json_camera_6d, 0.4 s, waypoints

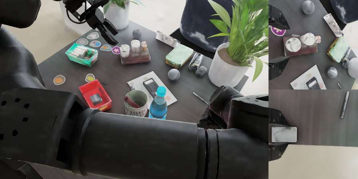R 275 190 826, 10 49 87, 81 46 -36, 40. L -90 -250 1022, 57 46 68, 7 80 -60, 72. Camera 790, 0 -61 -79
{"right": {"position": [0.275, 0.190, 0.826], "rotation": [0.576, -0.739, 0.350, 0.811, 0.463, -0.358], "gripper": 0.040}, "left": {"position": [-0.090, -0.250, 1.022], "rotation": [0.819, -0.388, -0.423, 0.066, 0.796, -0.602], "gripper": 0.072}}

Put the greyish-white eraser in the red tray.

{"right": {"position": [0.270, 0.174, 0.801], "rotation": [0.577, -0.737, 0.351, 0.811, 0.465, -0.356], "gripper": 0.000}, "left": {"position": [-0.090, -0.250, 1.022], "rotation": [0.819, -0.387, -0.423, 0.065, 0.796, -0.602], "gripper": 0.072}}
